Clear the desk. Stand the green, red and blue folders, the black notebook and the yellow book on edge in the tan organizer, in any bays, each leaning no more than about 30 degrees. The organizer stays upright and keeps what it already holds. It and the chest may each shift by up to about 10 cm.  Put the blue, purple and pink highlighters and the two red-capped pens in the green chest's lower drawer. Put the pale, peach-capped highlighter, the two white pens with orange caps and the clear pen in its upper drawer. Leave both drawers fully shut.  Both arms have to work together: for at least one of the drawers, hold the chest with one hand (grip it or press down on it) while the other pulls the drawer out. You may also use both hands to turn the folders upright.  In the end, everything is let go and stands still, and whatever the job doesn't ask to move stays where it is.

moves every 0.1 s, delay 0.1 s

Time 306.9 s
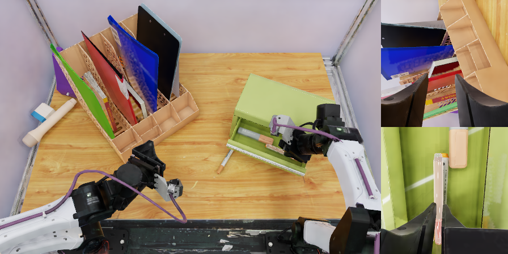C559 R573716352453580536543485589011 L474696345550536579488593465035

hold
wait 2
R499500499500500501514
R500500499500500501514
R500499500500500500513
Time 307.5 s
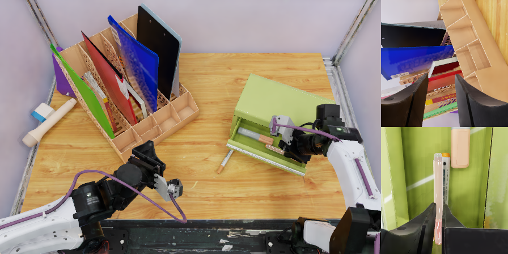C559 R573716352453581535542486589016 L474696345550536579488593465035

hold
R500498501
R500498502
R500498502
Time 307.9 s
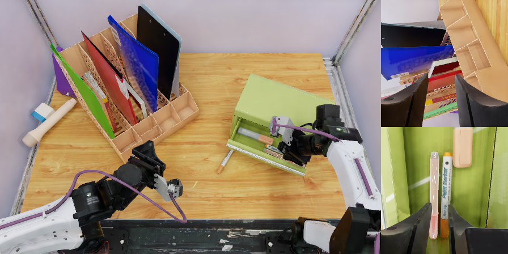C559 R573717351453581535542487590023 L474696345550536579488593465035

R500498502
R500498502
R499479499
R497460496
R495443495502499500500
R494436494502498499500
R489450490501494497500
